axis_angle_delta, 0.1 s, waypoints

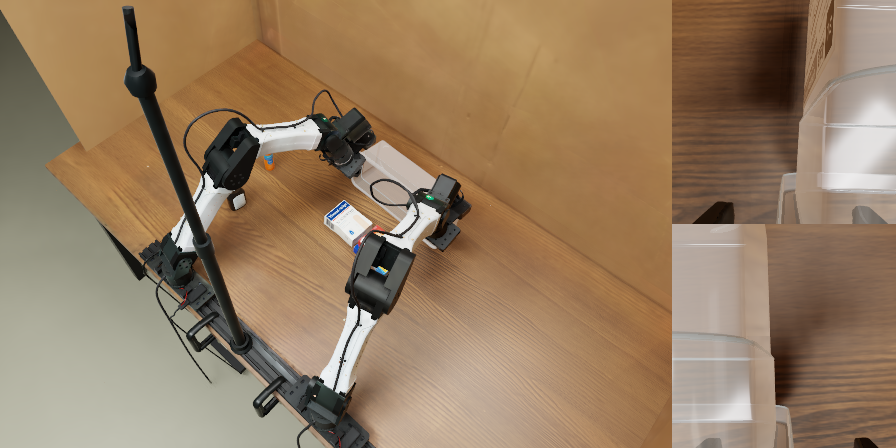R 512 -167 78, 40 -3 -92, -4 -100 1, 45. L 525 144 76, 40 -1 -91, -3 -100 0, 39. Camera -205 -472 1302, 39 36 -85, 68 -74 0

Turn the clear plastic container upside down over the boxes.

right position: 0.0 0.3 0.0; rotation: 0.86 -0.24 -0.46 0.9; gripper: 0.0
left position: 0.1 -0.2 0.3; rotation: 0.25 -0.30 -0.92 0.8; gripper: 0.0
